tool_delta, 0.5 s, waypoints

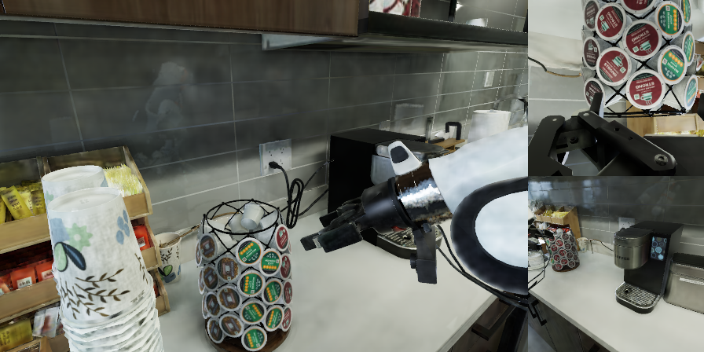R 78 268 463, -75 53 40, -49 -3 -87, 88. Camera 530, -1 32 95, 100 3 0

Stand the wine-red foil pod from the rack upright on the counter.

R496498509501496496500
